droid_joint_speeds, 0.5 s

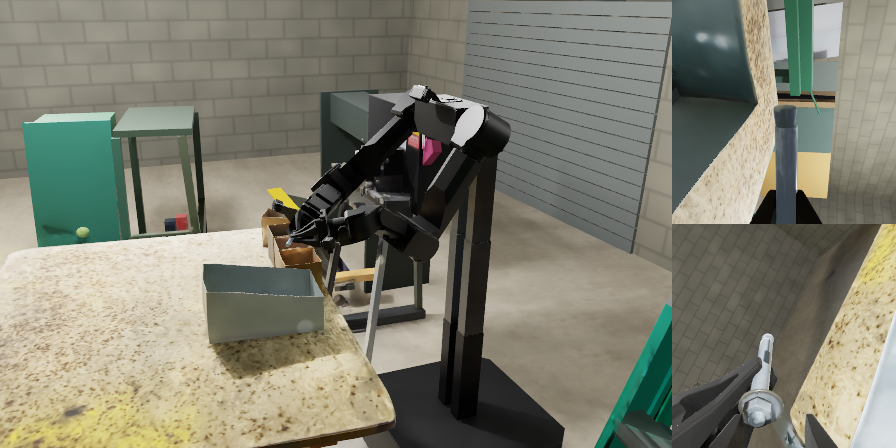R joints -51 -3 64 -58 -103 3 5, 562 218 231, 52 85 -1, 43 -27 -86, 29. L joints 31 5 26 95 59 37 -56, 581 263 241, 92 -32 -20, 18 -8 98, 9. Camera 988 1687 817, -32 -88 -34, -94 34 0

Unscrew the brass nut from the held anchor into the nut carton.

[-0.01, 0.00, 0.00, -0.02, -0.01, -0.02, 0.00, 0.69, -0.01, 0.00, 0.00, 0.00, 0.00, 0.00, 0.00, 1.00]
